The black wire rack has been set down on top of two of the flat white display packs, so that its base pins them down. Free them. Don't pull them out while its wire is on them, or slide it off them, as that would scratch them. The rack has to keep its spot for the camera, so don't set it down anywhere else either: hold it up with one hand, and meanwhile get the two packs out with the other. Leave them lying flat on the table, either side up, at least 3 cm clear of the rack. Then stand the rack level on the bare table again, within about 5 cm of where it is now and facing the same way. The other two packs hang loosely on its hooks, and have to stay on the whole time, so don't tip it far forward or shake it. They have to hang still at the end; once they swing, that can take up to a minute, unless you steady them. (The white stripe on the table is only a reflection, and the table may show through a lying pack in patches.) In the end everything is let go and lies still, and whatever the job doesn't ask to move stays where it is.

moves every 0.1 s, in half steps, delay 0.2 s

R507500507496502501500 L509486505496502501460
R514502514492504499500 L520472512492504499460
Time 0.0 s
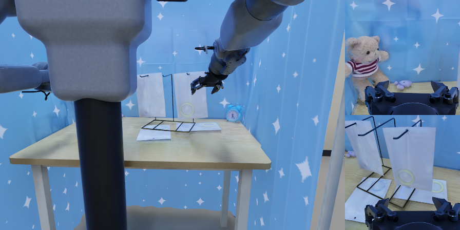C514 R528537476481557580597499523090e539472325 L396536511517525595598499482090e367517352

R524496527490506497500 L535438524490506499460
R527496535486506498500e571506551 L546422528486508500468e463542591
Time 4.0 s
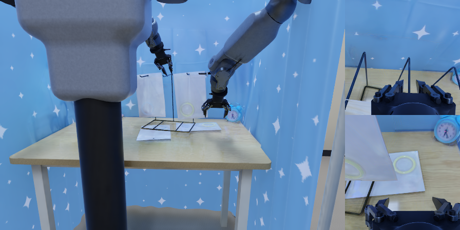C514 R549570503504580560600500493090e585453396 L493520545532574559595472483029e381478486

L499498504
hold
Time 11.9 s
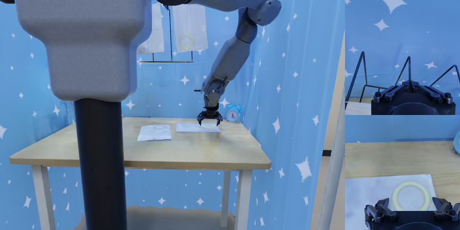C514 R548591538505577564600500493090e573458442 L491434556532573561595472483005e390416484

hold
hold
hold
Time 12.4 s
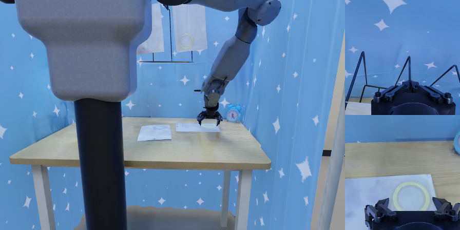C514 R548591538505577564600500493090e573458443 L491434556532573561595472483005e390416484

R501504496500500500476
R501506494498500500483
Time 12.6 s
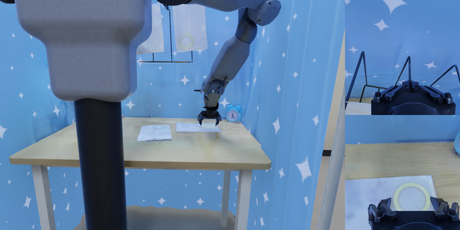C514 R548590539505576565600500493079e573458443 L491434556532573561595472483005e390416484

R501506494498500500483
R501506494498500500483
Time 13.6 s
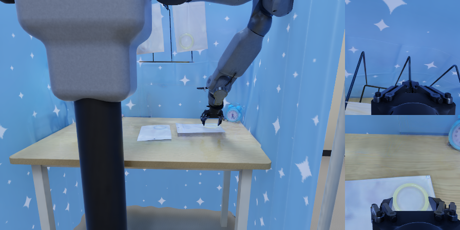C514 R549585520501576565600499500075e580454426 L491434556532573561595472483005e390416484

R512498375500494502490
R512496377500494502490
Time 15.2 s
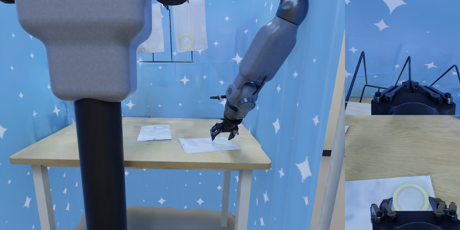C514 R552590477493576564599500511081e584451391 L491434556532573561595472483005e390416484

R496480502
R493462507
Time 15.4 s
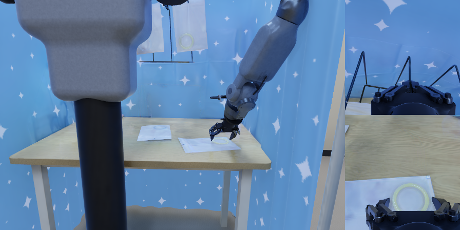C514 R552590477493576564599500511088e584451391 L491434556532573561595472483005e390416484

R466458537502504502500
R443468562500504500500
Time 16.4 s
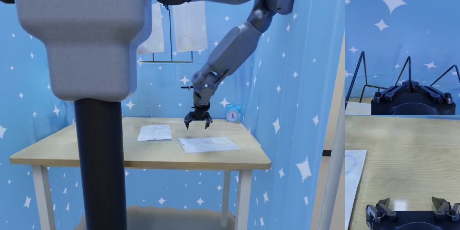C514 R525584503496579561600500506088e580455428 L491434556532573561595472483005e390416484

R400500585498498500500
R404502581
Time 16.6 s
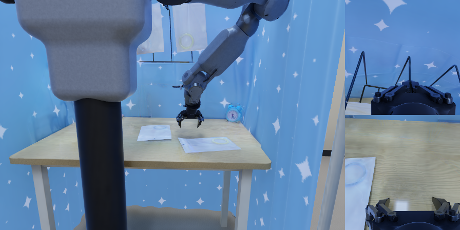C514 R516584510497580560600500505088e575457439 L491434556532573561595472483005e390416484

R404500583498498500500
R406502581
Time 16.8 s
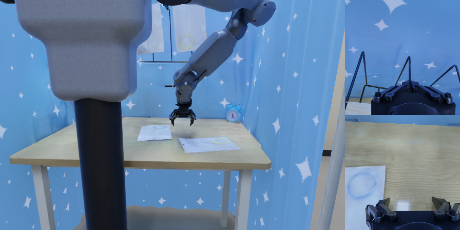C514 R507585518497581559600500505088e569459449 L491434556532573561595472483005e390416484

R411500578496500501500
R416500569
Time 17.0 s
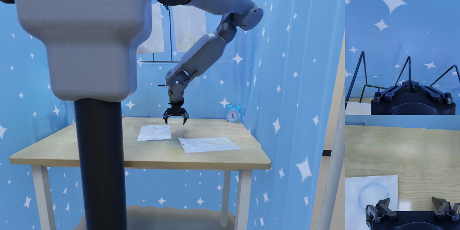C514 R499585526497581558600500505088e562461457 L491434556532573561595472483005e390416484

R426500566494500501500
R433502557492498501500
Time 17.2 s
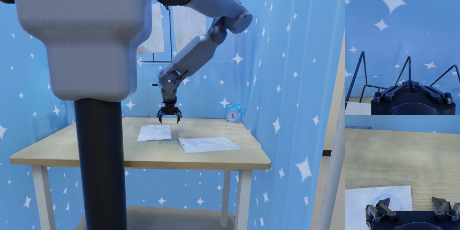C514 R491586533497582557600500504088e555462463 L491434556532573561595472483005e390416484

R444506552494498501500
R453516542494500499500
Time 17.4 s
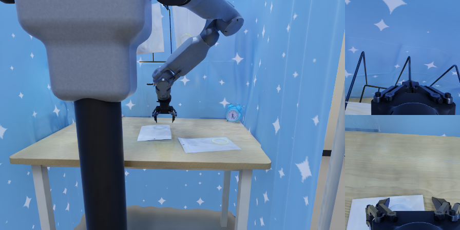C514 R485586538497584554600500504088e550464468 L491434556532573561595472483005e390416484

R471526524
R483526510498500500500
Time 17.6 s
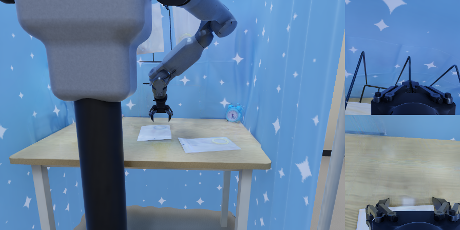C514 R480587543497585552600500505088e545465471 L491434556532573561595472483005e390416484

R496520499
R500508500
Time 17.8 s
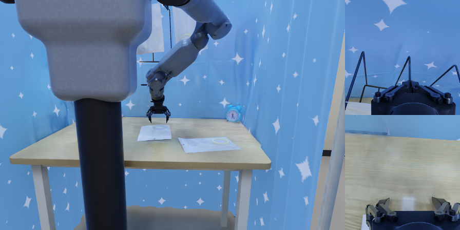C514 R477589545498586551600500505088e541466473 L491434556532573561595472483005e390416484

hold
hold
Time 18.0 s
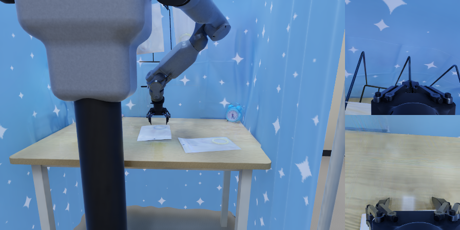C514 R477591545498586551600500505088e540467474 L491434556532573561595472483005e390416484

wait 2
R498500488496500501500
R497504476494500501500
R494504469492500501500
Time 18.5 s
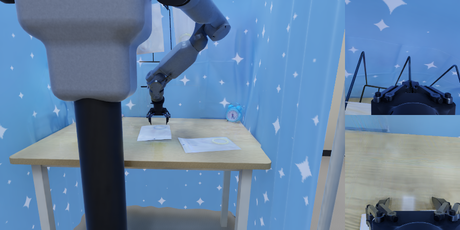C514 R477591545498586550600500505088e540467474 L491434556532573561595472483005e390416484

R495506464492500501500
R497510460492498499500
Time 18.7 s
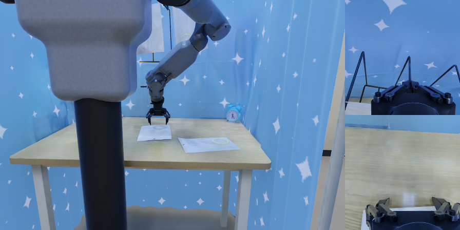C514 R477592543498587548600500505088e541467473 L491434556532573561595472483005e390416484

R497510458490498499500
R496506454488500500500
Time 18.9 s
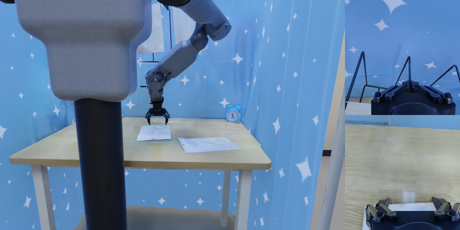C514 R476592540497588547600500505088e541467473 L491434556532573561595472483005e390416484

R498506450488500500500
R496504452490498501500
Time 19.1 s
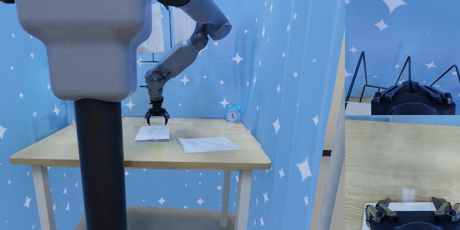C514 R476592538498589545600500505089e542467473 L491434556532573561595472483005e390416484

R498506454490498501500
R498506456492500499500
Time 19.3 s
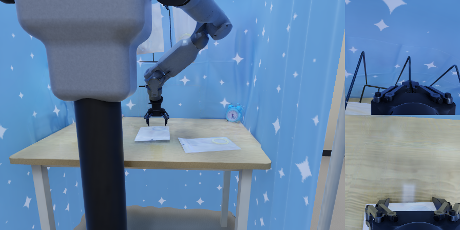C514 R475592534497591542600501505089e542466473 L491434556532573561595472483005e390416484

R498506454494500499500
R496504454
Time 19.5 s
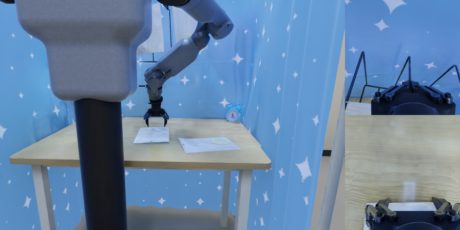C514 R475592530497592540600501505089e543466472 L491434556532573561595472483005e390416484

R498508456
R499508458
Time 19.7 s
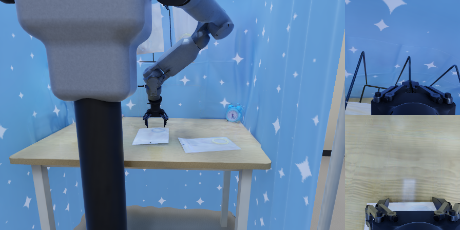C514 R474592527497592538600501505089e543466472 L491434556532573561595472483005e390416484

R500508456
R500508452
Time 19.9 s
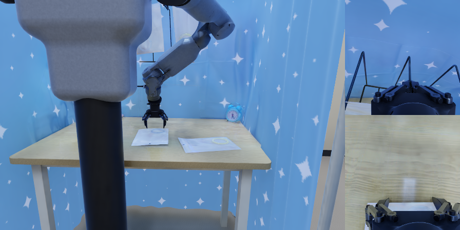C514 R474592524497592539600501505089e544466471 L491434556532573561595472483005e390416484

R500508452
R500506452
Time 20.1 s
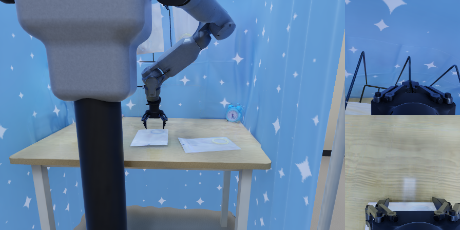C514 R473592521497592539600501505089e545467471 L491434556532573561595472483005e390416484

R500506454
R500504454
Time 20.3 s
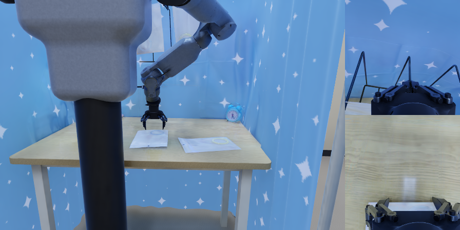C514 R473592517497592539600501505089e545467470 L491434556532573561595472483005e390416484

R500508454
R498512456
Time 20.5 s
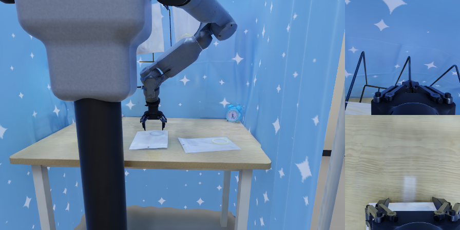C514 R473592514497592538600501505089e546467470 L491434556532573561595472483005e390416484

R500510456
R500508450
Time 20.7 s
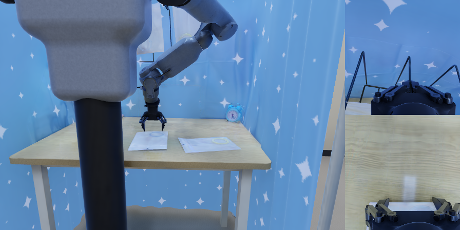C514 R472592511497592539600501505089e546468470 L491434556532573561595472483005e390416484

R499508448
R501512462
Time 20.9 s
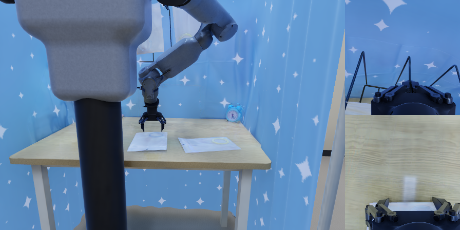C514 R472592508497592539600501505089e547468469 L491434556532573561595472483005e390416484

R502514466
R503512463
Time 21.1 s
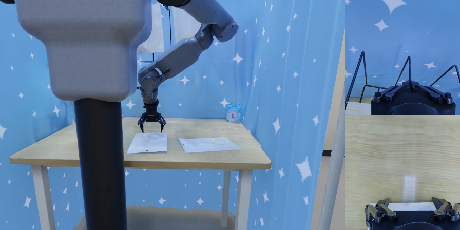C514 R471592505497592539600501505089e547469469 L491434556532573561595472483005e390416484

R503512457
R503510463
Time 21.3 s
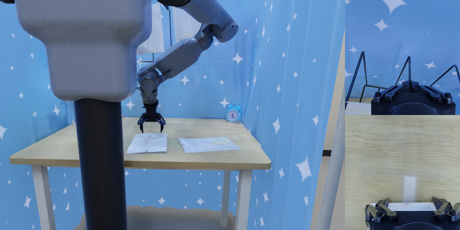C514 R471592504497592540600501505090e547469469 L491434556532573561595472483005e390416484

R504506467
R506504467
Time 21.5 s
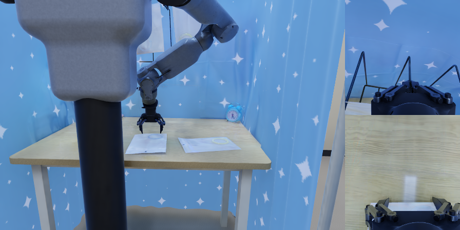C514 R471592502497592540600501505090e547470469 L491434556532573561595472483005e390416484

R504506469
R505504475
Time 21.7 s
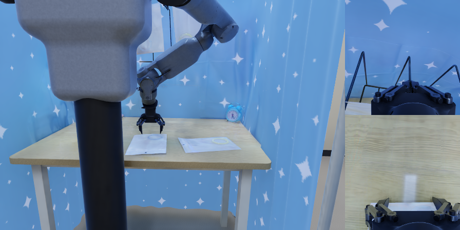C514 R471592500497592539600501505090e547470469 L491434556532573561595472483005e390416484

R503504479
R504504483
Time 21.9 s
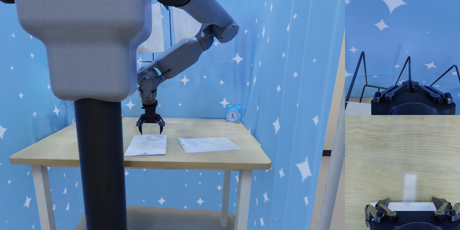C514 R471592498497592538600501505090e547470469 L491434556532573561595472483005e390416484

R505504489
R503504490
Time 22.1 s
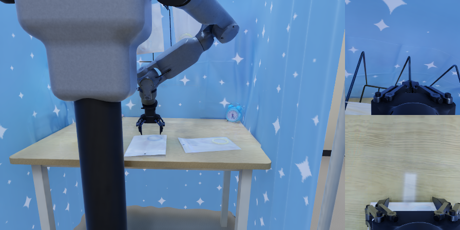C514 R471592497497592538600501505090e547470468 L491434556532573561595472483005e390416484

R503504492
R500500500
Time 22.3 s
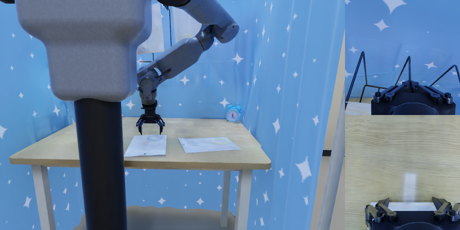C514 R471592497497592538600501505090e547470468 L491434556532573561595472483005e390416484

hold
R500498500
hold
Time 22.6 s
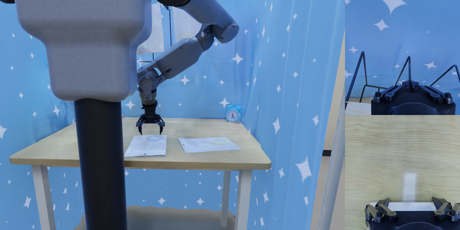C514 R471592497497593538600501506090e547470468 L491434556532573561595472483005e390416484

hold
hold
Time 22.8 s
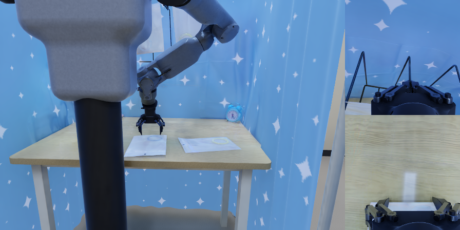C514 R471592496497593537600501505090e547470468 L491434556532573561595472483005e390417484

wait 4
R501484504 L500514500
R501468504 L500528500
R511448505508498503500 L502552498
R525438505512494502500 L501564496
